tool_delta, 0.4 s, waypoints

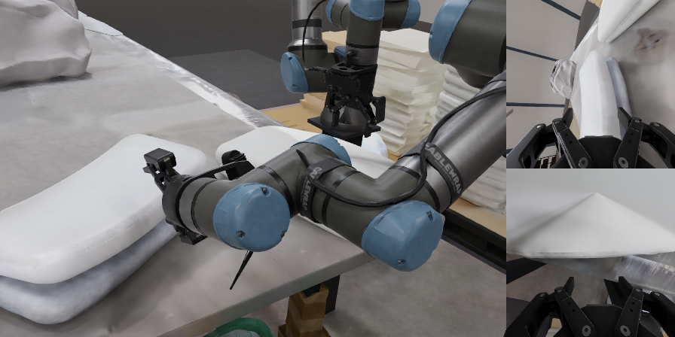R 265 461 1148, 0 100 0, -76 0 65, 88. L -130 412 717, -47 37 80, 40 90 -19, 87. Camera 563, 2 45 89, 100 -5 0

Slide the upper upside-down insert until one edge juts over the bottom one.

R514500521500500501500 L501499500
